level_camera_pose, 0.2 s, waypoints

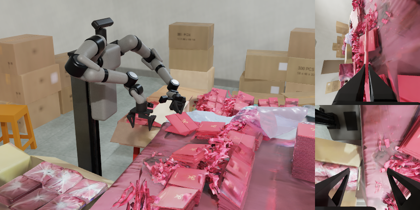R -80 696 1586, -2 100 -2, 93 1 -38, 89. L 124 703 1792, 11 40 -91, -35 87 34, 7. Camera 856, 0 34 94, 100 0 0
R480674646498600498593501462089 L531676698511540409465587534007

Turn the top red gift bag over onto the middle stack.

L531675698511539409456584531000
